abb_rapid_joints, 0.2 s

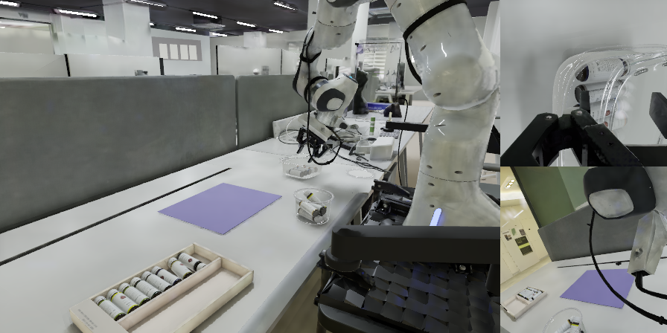R joints -12 34 -28 -121 88 154 -16, 479 -401 96, 46 -7 -88, 87 -14 47, 56. Camera 20 758 417, 50 -82 -28, -85 -52 0
MoveAbsJ [-12.1,33.8,-27.6,-120.7,88.0,154.4,-15.6], vmax, fine, tool0;
g_MoveTo 55.8;

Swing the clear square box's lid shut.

MoveAbsJ [-12.0,33.7,-27.7,-120.9,88.1,154.3,-15.6], vmax, fine, tool0;
g_MoveTo 55.7;
